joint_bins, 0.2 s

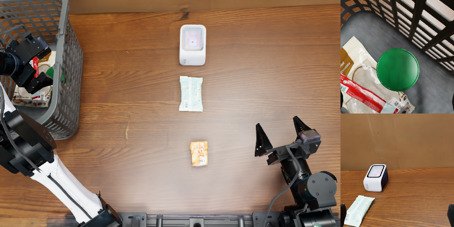R joints 8 1 0 -3 -5 8, 241 -202 203, 97 22 -3, 22 -96 -16, 101. L joints 34 129 128 -79 25 82, 431 456 185, 36 -26 -90, -75 -65 -12, 101. Camera 24 34 915, 34 5 -94, 0 -100 -5

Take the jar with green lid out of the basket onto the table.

128 128 128 128 128 128 254 128 132 130 127 129 130 255
